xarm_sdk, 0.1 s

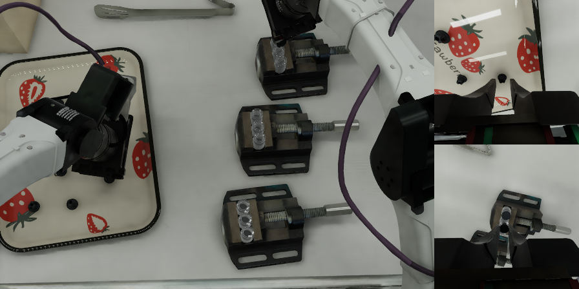R 498 -119 103, 41 16 -90, 36 -93 0, 17. L 275 170 35, 28 -4 -96, -14 -99 0, 25. Camera -5 5 857, 37 -2 -93, -1 -100 2
right.set_servo_cartesian([497.7, -119.0, 103.5, -179.8, -26.2, 20.7])
right.set_gripper_position(164)
left.set_servo_cartesian([274.9, 170.0, 35.1, 180.0, -16.2, -8.3])
left.set_gripper_position(241)

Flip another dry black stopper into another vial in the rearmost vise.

right.set_servo_cartesian([497.7, -118.3, 82.4, -179.5, -23.7, 20.6])
right.set_gripper_position(0)
left.set_servo_cartesian([272.9, 172.4, 31.9, 180.0, -15.9, -8.2])
left.set_gripper_position(244)
